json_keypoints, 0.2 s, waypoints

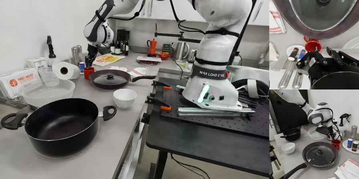R 719 -284 117, 32 2 -95, -6 100 0, 43. Camera 165 563 432, 19 -87 -46, -97 -25 7
{"arm": {"points": [680.1, -286.2, 230.8, 720.9, -315.3, 117.3, 716.8, -252.0, 117.3]}}

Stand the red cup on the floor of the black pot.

{"arm": {"points": [688.1, -290.1, 220.2, 731.5, -318.6, 107.4, 726.8, -255.0, 107.5]}}
